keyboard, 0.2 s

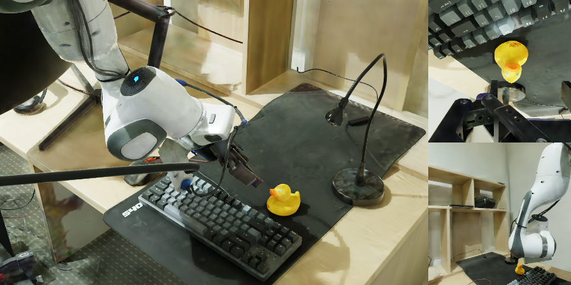R 78 698 890, 62 76 21, -33 0 94, 72. Camera 814, 0 57 82, 100 0 0

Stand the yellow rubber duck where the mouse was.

> d5 f1 s3 e1 x1
